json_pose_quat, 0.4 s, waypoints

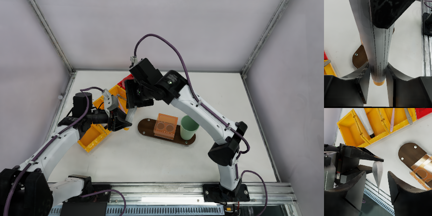R 282 98 291, 42 53 -74, 41 -83 -37, 46. L 260 126 197, 21 -95 -24, -96 -25 10, 27. Camera -115 3 862, 55 -3 -83, -1 -100 3
{"right": {"position": [0.282, 0.098, 0.291], "rotation": [0.246, -0.919, -0.152, -0.268], "gripper": 0.046}, "left": {"position": [0.260, 0.126, 0.197], "rotation": [0.408, 0.641, -0.459, 0.460], "gripper": 0.027}}

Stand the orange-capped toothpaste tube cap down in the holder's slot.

{"right": {"position": [0.282, 0.097, 0.292], "gripper": 0.001}, "left": {"position": [0.260, 0.126, 0.198], "gripper": 0.021}}
